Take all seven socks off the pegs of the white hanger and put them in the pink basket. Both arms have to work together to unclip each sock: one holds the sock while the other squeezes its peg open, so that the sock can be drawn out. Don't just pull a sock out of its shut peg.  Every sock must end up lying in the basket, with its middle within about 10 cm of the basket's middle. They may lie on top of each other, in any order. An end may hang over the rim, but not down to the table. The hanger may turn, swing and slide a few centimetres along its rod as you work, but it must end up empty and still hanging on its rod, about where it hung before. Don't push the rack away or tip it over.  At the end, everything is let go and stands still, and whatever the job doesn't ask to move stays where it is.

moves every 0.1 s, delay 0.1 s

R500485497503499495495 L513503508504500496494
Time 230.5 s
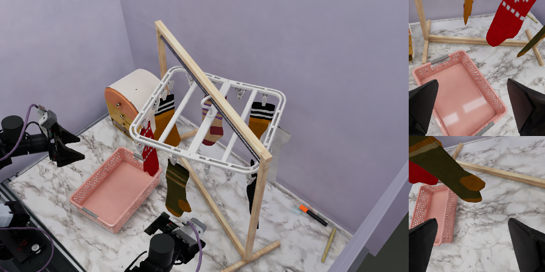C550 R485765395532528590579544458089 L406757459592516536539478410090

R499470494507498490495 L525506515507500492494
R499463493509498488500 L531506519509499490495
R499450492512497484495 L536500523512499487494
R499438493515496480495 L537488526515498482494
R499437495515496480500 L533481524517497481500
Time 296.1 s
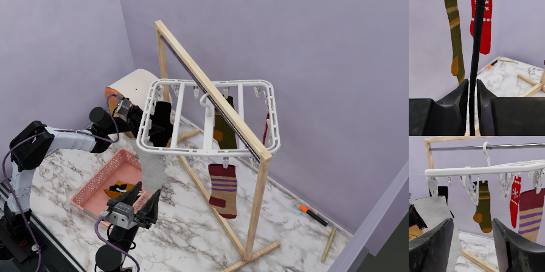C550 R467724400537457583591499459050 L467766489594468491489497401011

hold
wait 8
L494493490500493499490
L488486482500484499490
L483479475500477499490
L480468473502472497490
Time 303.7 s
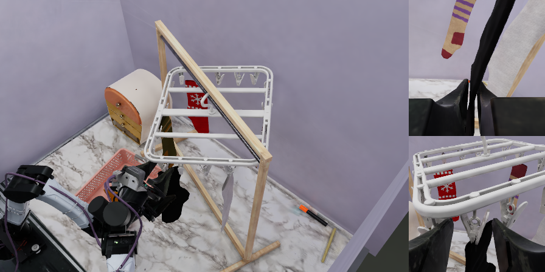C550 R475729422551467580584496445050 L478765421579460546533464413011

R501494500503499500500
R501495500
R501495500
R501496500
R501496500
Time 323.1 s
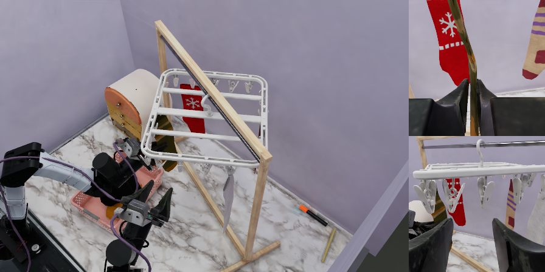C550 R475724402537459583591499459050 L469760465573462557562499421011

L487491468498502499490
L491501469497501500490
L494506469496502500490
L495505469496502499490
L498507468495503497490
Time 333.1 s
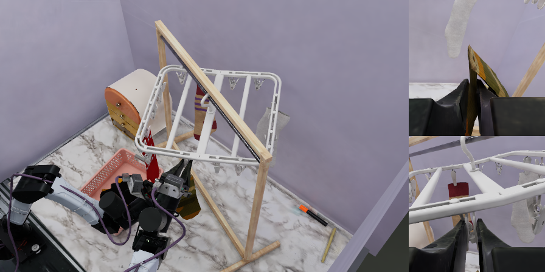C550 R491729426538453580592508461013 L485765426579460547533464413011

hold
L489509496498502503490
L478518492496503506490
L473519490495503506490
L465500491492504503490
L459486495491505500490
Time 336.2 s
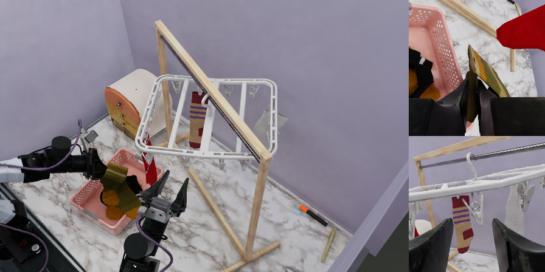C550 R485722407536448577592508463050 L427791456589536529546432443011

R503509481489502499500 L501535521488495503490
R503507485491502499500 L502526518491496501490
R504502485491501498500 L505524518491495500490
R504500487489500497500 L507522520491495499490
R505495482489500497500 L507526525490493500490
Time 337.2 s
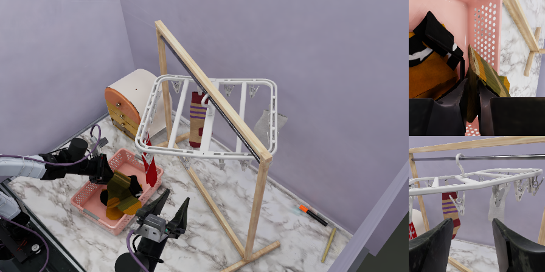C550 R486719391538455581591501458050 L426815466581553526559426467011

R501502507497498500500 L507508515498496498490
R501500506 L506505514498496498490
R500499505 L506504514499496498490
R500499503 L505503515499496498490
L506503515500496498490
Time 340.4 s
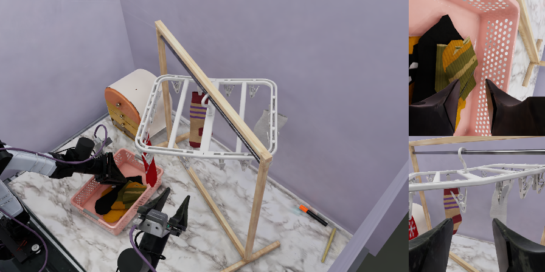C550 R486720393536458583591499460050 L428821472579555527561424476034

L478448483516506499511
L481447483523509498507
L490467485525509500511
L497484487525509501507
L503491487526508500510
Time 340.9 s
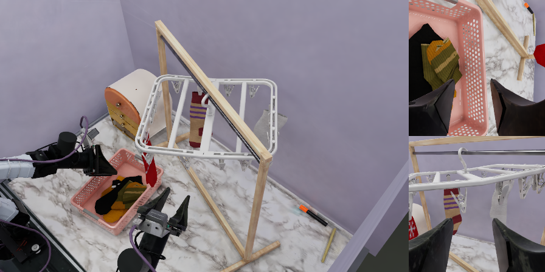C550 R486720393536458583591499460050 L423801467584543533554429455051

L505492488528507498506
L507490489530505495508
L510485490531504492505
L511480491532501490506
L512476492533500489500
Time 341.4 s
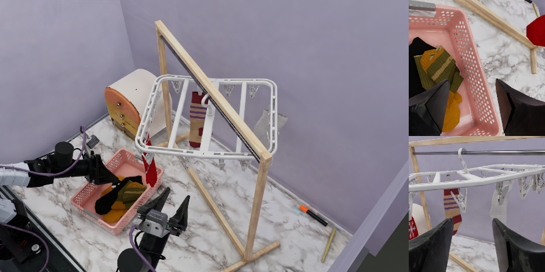C550 R486720393536458583591499460050 L426800461588532536548442434060

L513470491533497489500
L512465490533495488500
L513460487533492488500
L513460485532490489500
L515460483530486490500
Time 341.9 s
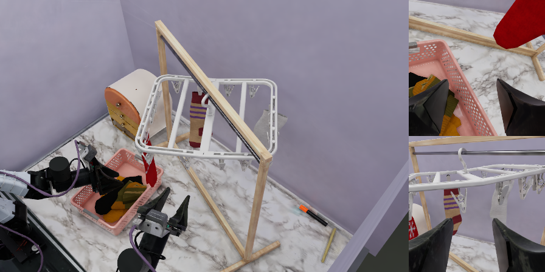C550 R486720393536458583591499460050 L433790452591508541541464416062

L515459481529484491500
L517452479528481490500
L518440479528479487500
L518434477526478485500
L516435476525477486500
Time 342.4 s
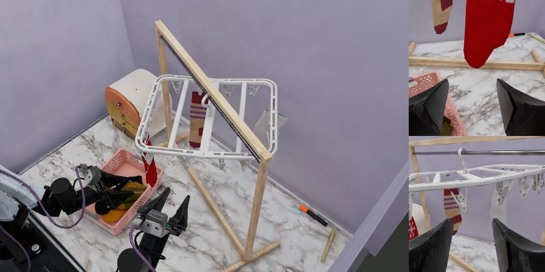C550 R486720393536458583591499460050 L445778437585484550549494413062

L505450487517481489500
L495465498510486492500
L488479506505491495500
L490486508503494496500
L494490504502497498500
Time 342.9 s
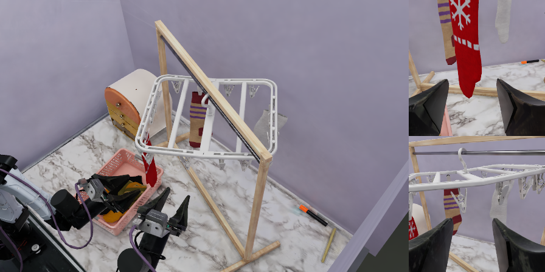C550 R486720393536458583591499460050 L447767432576470558561501421062

L497493502
L498495500
L499496499
L500497499
L500497499
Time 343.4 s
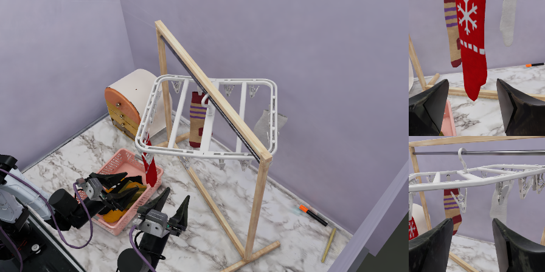C550 R486720393536458583591499460050 L446766433574468559563502422062

L500498499
L500498499
L500498499
L500498499
hold
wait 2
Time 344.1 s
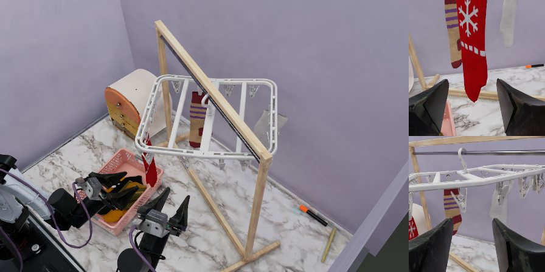C550 R486720393536458583591499460050 L446765433574467559563501422062

L501501499
L501502499
L513500507
L526498516
L534498522
L531506517
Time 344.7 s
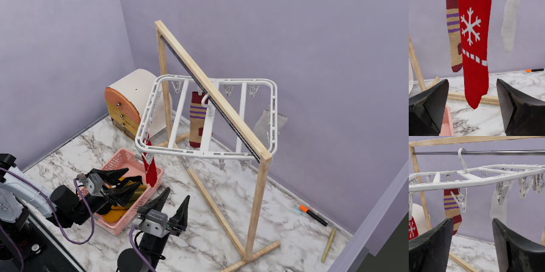C550 R486720393536458583591499460050 L450760438571465561565498424062

L529515511501503505500
L527515507501504505500
L525510509501503503500
L523509510501502503500
L519511508500502503500
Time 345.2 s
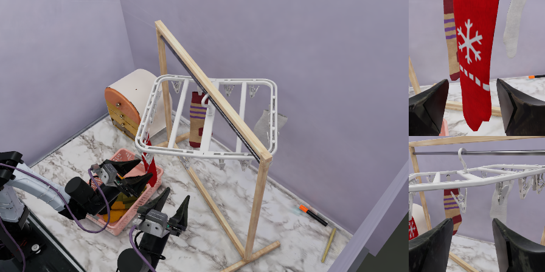C550 R486720393536458583591499460050 L457760443572466560564499423062

L517511505500502503500
L515511505500502503500
L515511505500502503500
L515512506500502503500
L514512506500501503500
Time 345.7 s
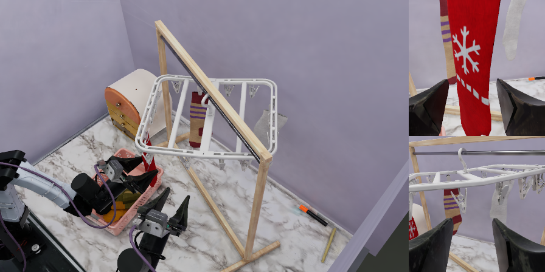C550 R486720393536458583591499460050 L461760445573466559563500422062

L512513505500501503500
L510513503500501503500
L508513501500501503460
L507512501500501502460
L507512502500500502460
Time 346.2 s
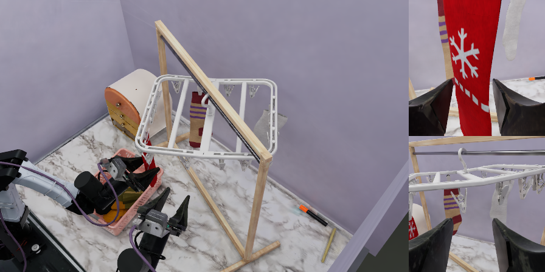C550 R486720393536458583591499460050 L462760446573466559563500422038

L506512502500500502475
L505511502500500502480
L502506501500500501489
L500501500500500499489
L500500500500500499489
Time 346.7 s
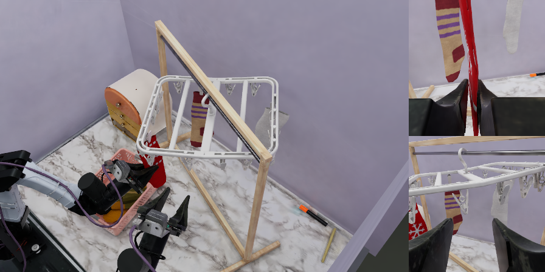C550 R486720393536458583591499460050 L464763446574468559563502422012

hold
hold
hold
hold
L502494491500501499490
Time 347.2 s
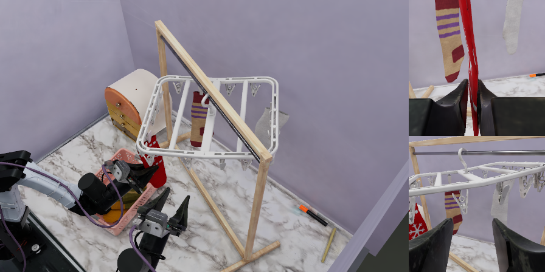C550 R486720393536458583591499460050 L464763446574468559562501422012

L505490482
L508485475500503499490
L510481471500503498490
L511486471499502499490
L513492474499501501490
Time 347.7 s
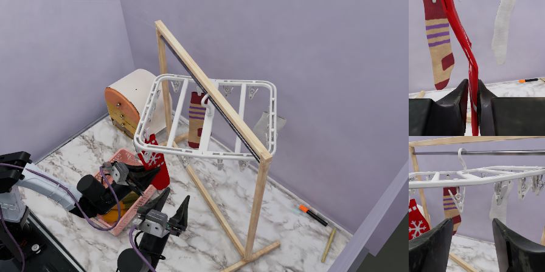C550 R486720393536458583591499460050 L467756439575463555558497419012

L514500475499501502490
L515504476499501502490
L516506476498501501490
L517505477497502499490
L519505477496503498490
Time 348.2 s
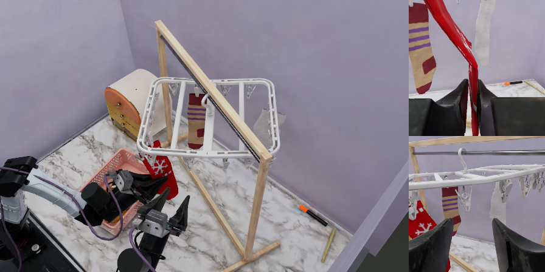C550 R486720393536458583591499460050 L474757429577463553554494416012

L520505477495504496490
L523505476493505494490
L526507474491506493490
L528508475490507492490
L528508477489508492490
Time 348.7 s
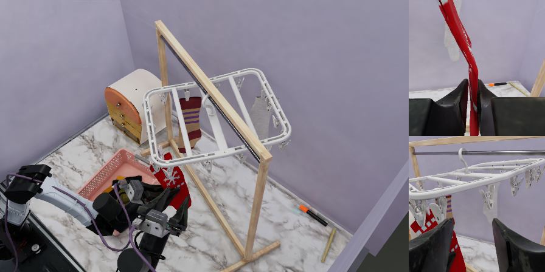C550 R486720393536458583591499460050 L483759422577461550549486414012

L520507483491506495490
L518507485492506496490
L517507485494506497490
L518507485494506497490
L514508487497505499490
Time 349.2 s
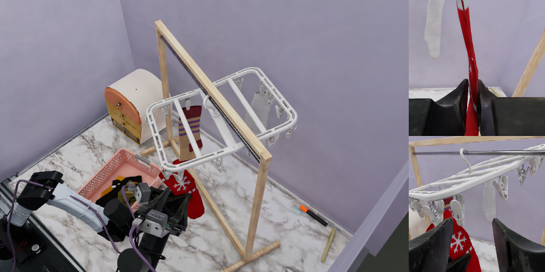C550 R486720393536458583591499460050 L491760418576459550541471414012

L512510488497505501490
L511510488498505501490
L512507489498505500490
L512507489498505501490
L512507489498505501490
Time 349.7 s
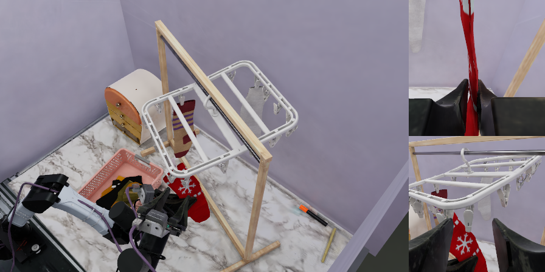C550 R486720393536458583591499460050 L494762417577458549537466413012

L512506489498505501490
L510504489499504501490
L507505490500503502490
L505504492501502502490
L504503492501502502490
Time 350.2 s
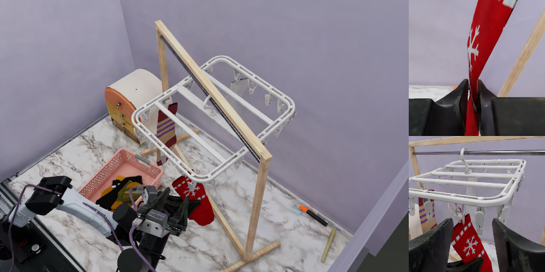C550 R486720393536458583591499460050 L497763415577458548533463413012

L503502493501502502490
L503502493501502502490
L502503494
L502502496
L501502498
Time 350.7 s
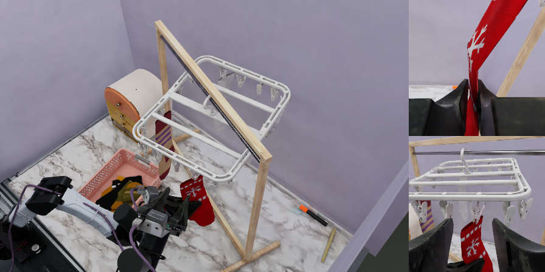C550 R486720393536458583591499460050 L497763414578459546533464413012

hold
hold
hold
hold
hold
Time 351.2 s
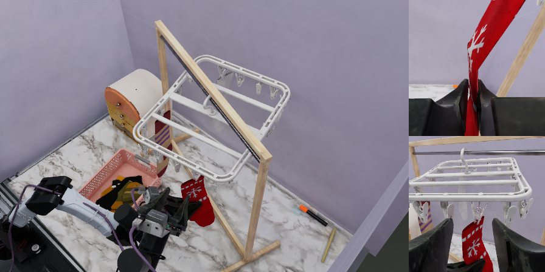C550 R486720393536458583591499460050 L498763414579459546533464413012

hold
hold
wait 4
R505508512498505502500
R511516524496510504500
R512516524496510505500
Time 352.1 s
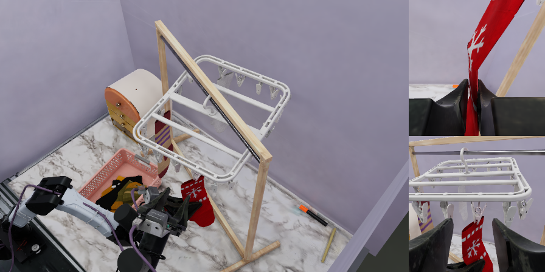C550 R486721395537459583591500459050 L498763414579459546533464413012

R519515528496512504500
R523508522499514503500
R521500521501512501500
R513491511504509500500
R511483507505507499500
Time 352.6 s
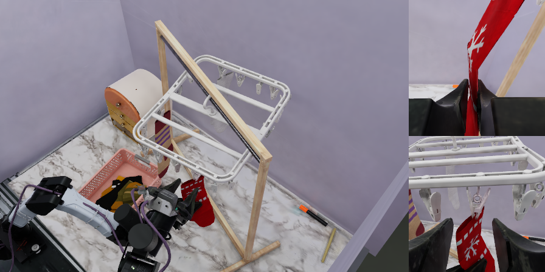C550 R493732408548470583587500450050 L498763414579459546533464413012

R509477505507505498500
R508475506507504497500
R507478507506503497500
R507479504506503498500
R506477503506503498500
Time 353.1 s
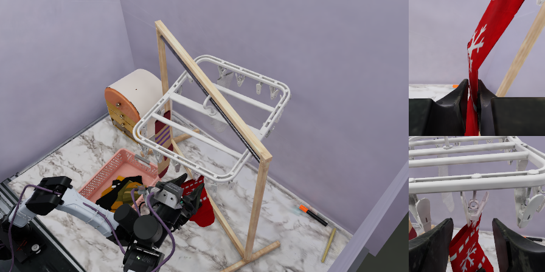C550 R496733413551470581585500447050 L498763414579459546533464413012

R506477502506503498500
R506478503506503498500
R506479502505503498500
R505480500505503498500
R504479497505503498500
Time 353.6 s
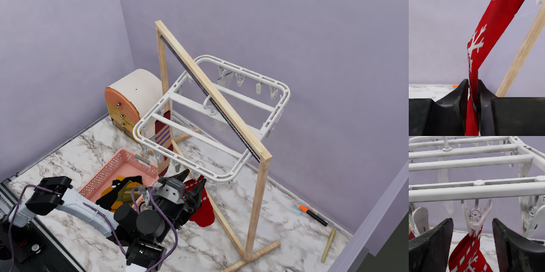C550 R497732416551470580584501446050 L498763414579459546533464413012

R503479495505503498500
R503480495505503498500
R503480495505503498500
R503480495505503498500
R502483496505503498500
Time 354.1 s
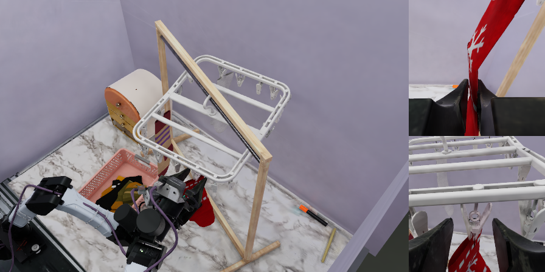C550 R498730416552468579584501445050 L498763414579459546533464413012

R502489497503502499500
R501497499
hold
R499502501
R499502501
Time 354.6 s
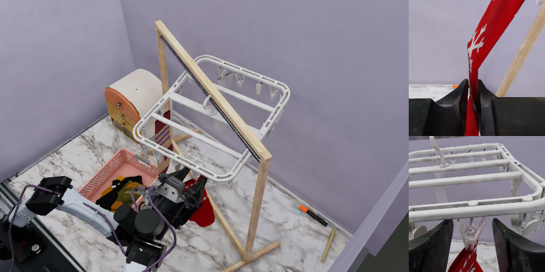C550 R499726415553464577582502443050 L498763414579459546533464413012

R499502501
R499502501
R499502501
R500502501
R500502501
R500502501
R500502501499500500460
R500502500499500500460
R500502500499500500469
R499502501499499500494
R499502501
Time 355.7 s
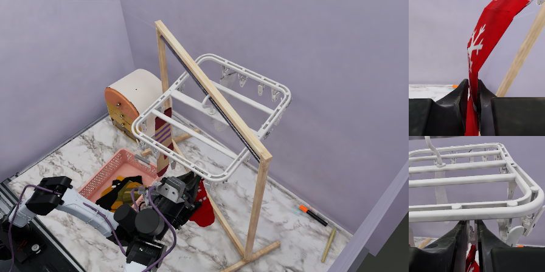C550 R499726414554465576582502443013 L498763414579459546533464413012

R499502501
R499501501
hold
hold
R498500501
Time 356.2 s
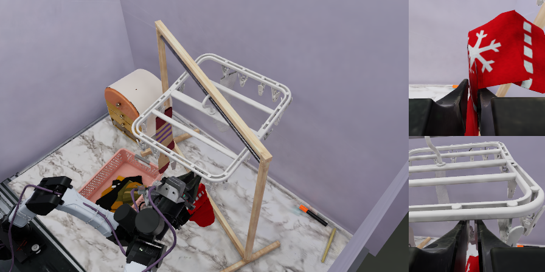C550 R499727414554465576582502443012 L498763414579459546533464413012

R498500501
hold
hold
hold
hold
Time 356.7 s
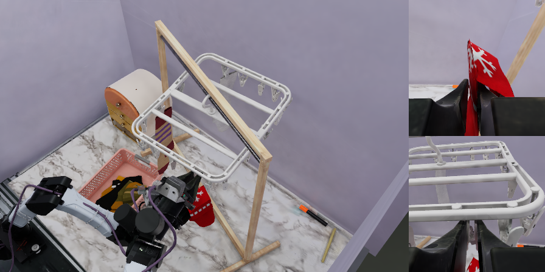C550 R499727415554466577582502443012 L498763414579459546533464413012

hold
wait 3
L490511499497501504490
L479521497495503507490
L473525496494503508490
L463502502492505505490
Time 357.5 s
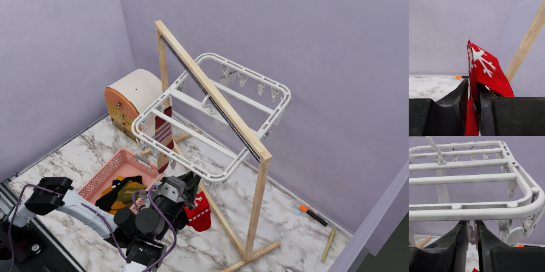C550 R499727415554466577582501443012 L495777413584469545535468412012

L456478510489507501490
L450469517488508500490
L464467512490507497490
L469475516492507498490
L471490519494507502490
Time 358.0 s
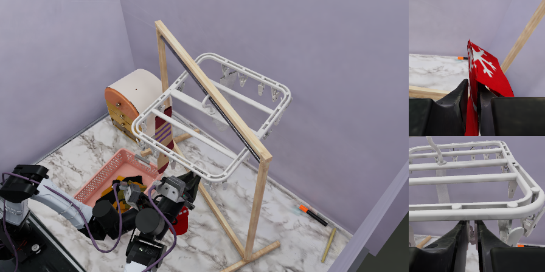C550 R499727415554466577582501443012 L480770416587475542529458414012

L464502523496508506490
L472493519496506503490
R500499499501500500538 L471484518495507500490
R500499499501500500538 L469486518496507500490
R500499499501500500530 L462495523496508503490
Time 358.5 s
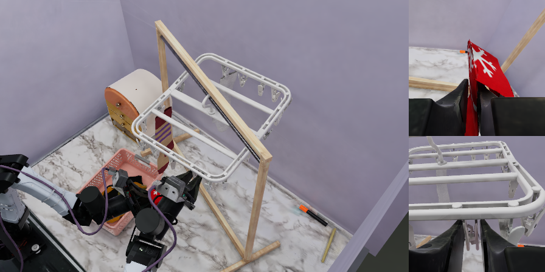C550 R499727415553466577583501444048 L468772424591483537527456414012

L471494519497506502490
L472490517496506501490
L471494516496506503490
L464501521495506505490
L471498517496505504490
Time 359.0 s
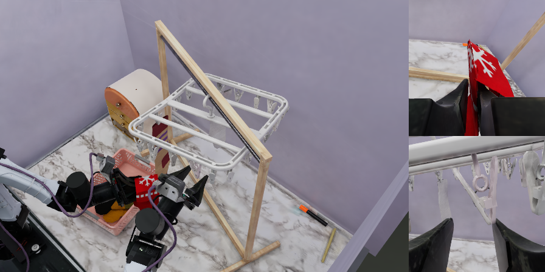C550 R499727415553466577583501444050 L456772433594489534525454415012

L470498515494504505490
L469505513492505508490
L463512517491504511490
R493501489500499500500 L460518519488503513490
R486502478 L461525516485503515490
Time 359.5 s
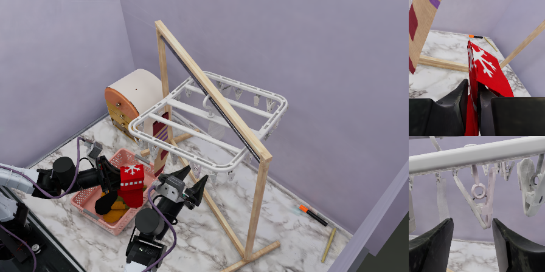C550 R498726414553464577583502444050 L444770442594497533527448419012

R484503475499498500500 L470529510486503514490
R480506474498495500500 L474538511484503516490
R478513479496493500500 L476542512482502515490
R481522489493492501500 L478537512484501513490
R480521491493489500500 L481536514484500511490
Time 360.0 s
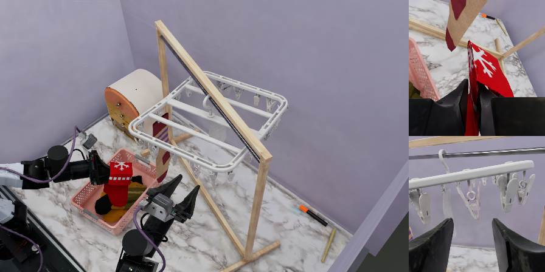C550 R491720400549456575584503447050 L434781450593519532537439430012

R479517493494487498500 L485534515483500509490
R479518493495486498500 L488533517484499507490
R486518499494490499500 L491538519483498507490
R493519506493493500500 L494542517483498507490
R498520512493496502500 L496540517483497506490
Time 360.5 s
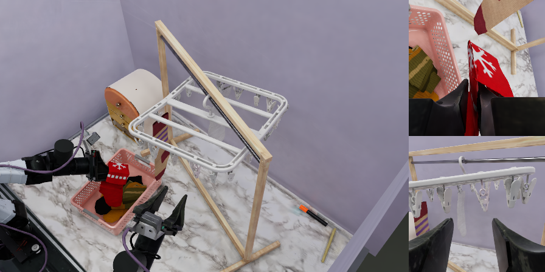C550 R484718393538451579590501457050 L429793457589534531546432443012

R502523515492498503500 L497538518484496505490
R504522514492499503500 L499535518485495503490
R504522514492499503500 L501531518487495502490
R504520512493499502500 L502520514491497500490
R502515508495499502500 L503514512493497498490
